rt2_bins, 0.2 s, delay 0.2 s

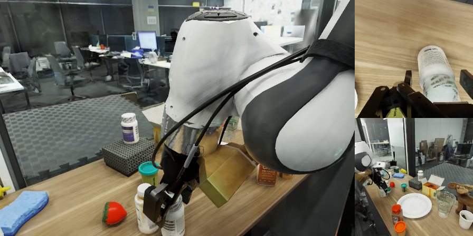R 532 195 55, 25 1 -97, -5 100 0, 66. Camera 289 432 376, 63 -68 -37, -74 -67 -4

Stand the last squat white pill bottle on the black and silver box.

0 128 128 128 128 130 132 230
